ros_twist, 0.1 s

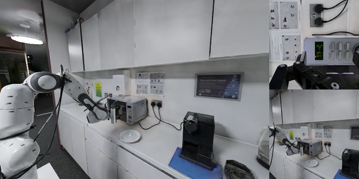R 705 -38 197, 96 -27 0, 0 0 -100, 88. Camera -7 -703 540, 80 59 -13, 59 -81 -2

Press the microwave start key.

finished: true
